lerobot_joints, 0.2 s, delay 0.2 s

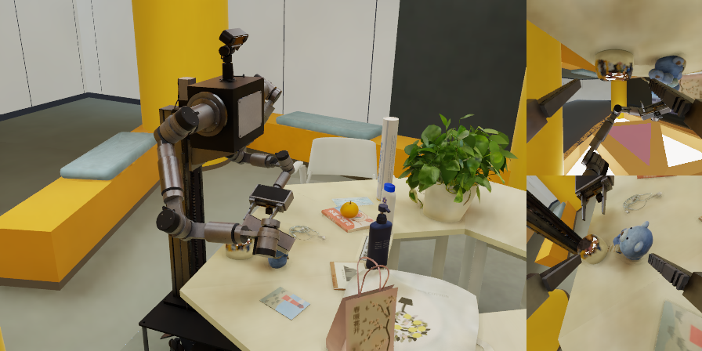R joints 128 -51 -105 -64 93 119 -71, 365 -316 137, -33 73 -60, 91 9 -39, 91. L joints -59 -110 126 -115 -33 79 -102, 227 -71 81, -10 -92 -39, 99 -12 1, 92. Torso joints 623. Base. Camera 890 -1636 887, -35 87 -34, 93 38 0
{"right_j1.pos": 128.2, "right_j2.pos": -51.5, "right_j3.pos": -104.7, "right_j4.pos": -64.3, "right_j5.pos": 92.6, "right_j6.pos": 119.2, "right_j7.pos": -71.4, "right_grip.pos": 99, "left_j1.pos": -59.2, "left_j2.pos": -109.8, "left_j3.pos": 125.7, "left_j4.pos": -114.9, "left_j5.pos": -32.7, "left_j6.pos": 79.4, "left_j7.pos": -101.6, "left_grip.pos": 100, "t1.pos": 623.2, "forward.pos": 0.0, "left.pos": 0.0, "turn_left.pos": 0.0}

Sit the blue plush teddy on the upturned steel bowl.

{"right_j1.pos": 138.7, "right_j2.pos": -54.8, "right_j3.pos": -111.4, "right_j4.pos": -62.5, "right_j5.pos": 87.2, "right_j6.pos": 119.9, "right_j7.pos": -96.6, "right_grip.pos": 100, "left_j1.pos": -59.2, "left_j2.pos": -109.8, "left_j3.pos": 125.7, "left_j4.pos": -114.9, "left_j5.pos": -32.7, "left_j6.pos": 79.4, "left_j7.pos": -101.6, "left_grip.pos": 100, "t1.pos": 623.2, "forward.pos": 0.0, "left.pos": 0.0, "turn_left.pos": 0.1}
